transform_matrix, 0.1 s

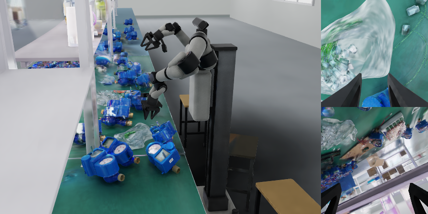R 278 -264 428, 78 0 -62, 34 84 43, 89. L 285 112 115, 19 -16 -97, -93 -36 -12, 35. Camera 403 1860 814, -10 -93 -34, -99 10 0
right matrix: -0.527 0.335 0.781 0.278 0.542 0.840 0.005 -0.264 -0.655 0.426 -0.624 0.428; gripper: 0.089
left matrix: 0.324 -0.926 0.191 0.285 -0.921 -0.355 -0.160 0.112 0.216 -0.124 -0.968 0.115; gripper: 0.035

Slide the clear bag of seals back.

left matrix: 0.370 -0.918 0.143 0.285 -0.906 -0.391 -0.162 0.104 0.204 -0.070 -0.976 0.101
